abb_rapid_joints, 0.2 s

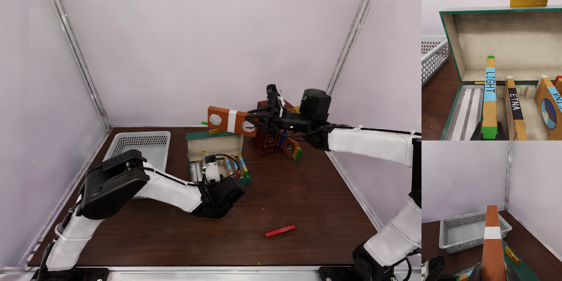R joints 20 92 63 25 -50 -4, 376 -120 308, 33 94 -5, 95 -33 2, 21. L joints -68 129 80 2 -73 -45, 326 19 88, 96 17 -22, 17 -98 -2, 12. Camera -176 10 659, 77 0 -63, 0 -100 0
T_ROB_R: MoveAbsJ [20.5,91.5,62.7,24.7,-50.4,-3.9], vmax, fine, tool0;
T_ROB_R: g_MoveTo 21.0;
T_ROB_L: MoveAbsJ [-68.1,129.2,79.7,2.1,-72.9,-44.9], vmax, fine, tool0;
T_ROB_L: g_MoveTo 11.6;

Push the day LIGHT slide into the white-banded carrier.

T_ROB_R: g_MoveTo 0.0;
T_ROB_L: MoveAbsJ [-68.1,128.6,80.9,0.3,-71.7,-45.1], vmax, fine, tool0;
T_ROB_L: g_MoveTo 0.0;
